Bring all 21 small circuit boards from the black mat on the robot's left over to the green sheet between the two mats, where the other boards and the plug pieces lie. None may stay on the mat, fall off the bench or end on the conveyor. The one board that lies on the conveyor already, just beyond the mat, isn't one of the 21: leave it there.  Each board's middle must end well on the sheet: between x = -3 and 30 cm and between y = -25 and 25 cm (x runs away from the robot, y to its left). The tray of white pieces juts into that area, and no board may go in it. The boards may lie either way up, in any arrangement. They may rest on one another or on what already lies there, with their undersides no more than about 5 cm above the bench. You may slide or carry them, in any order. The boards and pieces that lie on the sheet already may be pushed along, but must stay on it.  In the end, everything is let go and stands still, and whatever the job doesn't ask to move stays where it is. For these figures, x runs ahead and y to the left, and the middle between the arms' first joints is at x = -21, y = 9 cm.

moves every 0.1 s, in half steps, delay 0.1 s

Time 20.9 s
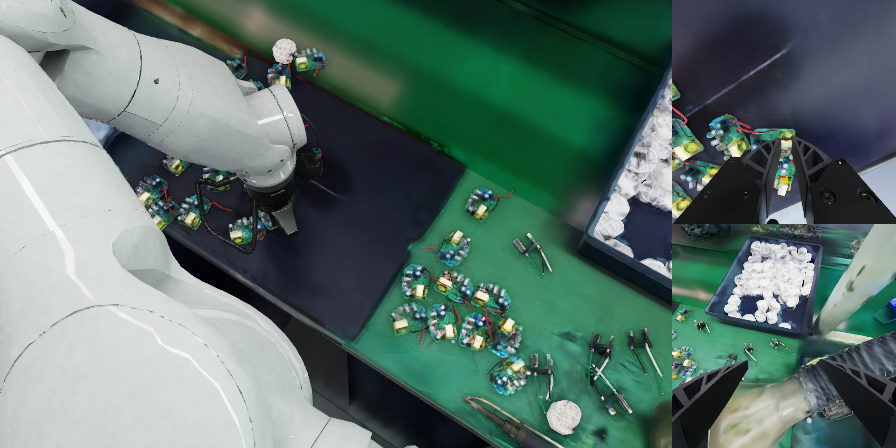C568 R640647254518583552595500467089e622567147 L478696330499600500544500410018e440564309

L583456492501526497490
L616466485501540497490
L644480478500550500490
L647496472499554503490
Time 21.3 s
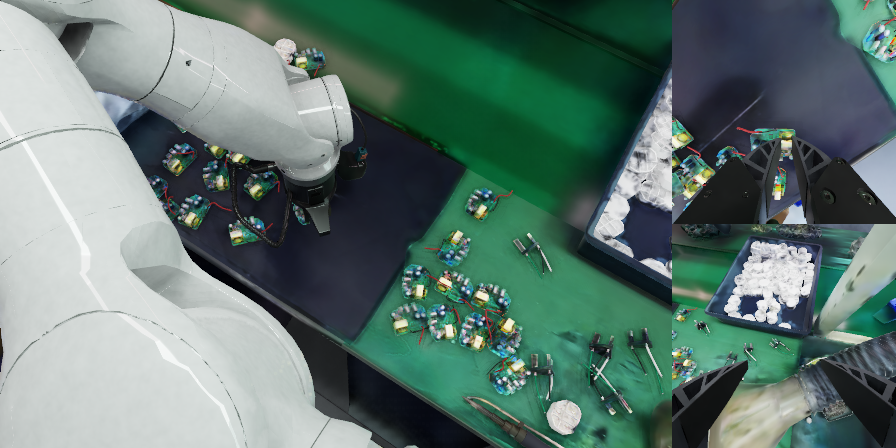C568 R640647254518583552595500467089e622567147 L499689328501600500521500402018e451561313

L651502470498556501490
L651504470500554500490
L653502473500554500490
L653502471500554500490e656500499
